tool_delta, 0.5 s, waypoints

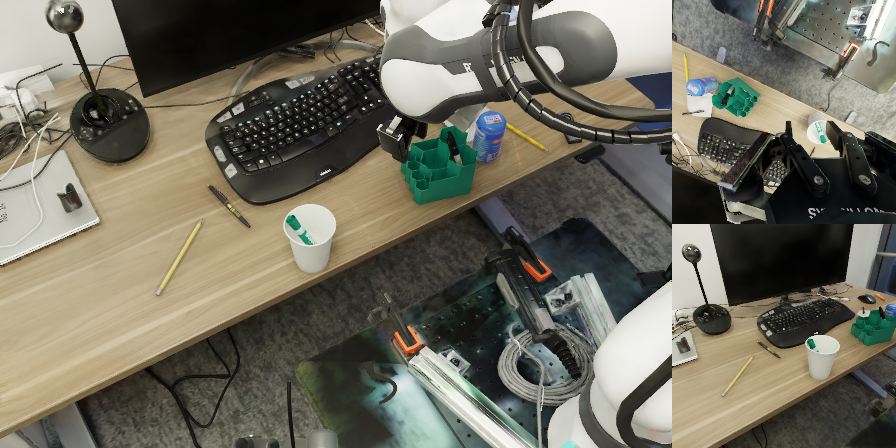R 97 720 672, 0 100 8, -56 6 -83, 50. Camera 1048, -1 80 59, 100 1 0

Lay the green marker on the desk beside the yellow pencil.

R445529560493489480494
